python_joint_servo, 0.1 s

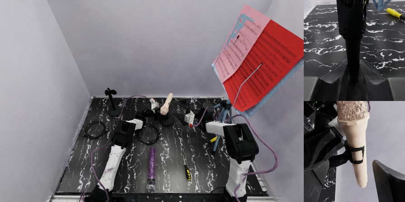R joints 11 118 68 55 -71 -63, 472 -71 202, 15 99 1, 36 -7 93, 71. L joints -17 158 109 61 71 -10, 522 -36 75, 2 -100 9, -100 -2 -4, 16. Camera -108 71 885, 69 0 -73, 0 -100 0
right.servo_j([0.194, 2.059, 1.179, 0.958, -1.242, -1.100])
right.gripper.move(0.071)
left.servo_j([-0.303, 2.759, 1.910, 1.069, 1.232, -0.171])
left.gripper.move(0.016)

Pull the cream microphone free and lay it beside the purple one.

right.servo_j([0.185, 2.065, 1.172, 1.032, -1.309, -1.137])
right.gripper.move(0.072)
left.servo_j([-0.303, 2.761, 1.913, 1.031, 1.224, -0.165])
left.gripper.move(0.000)
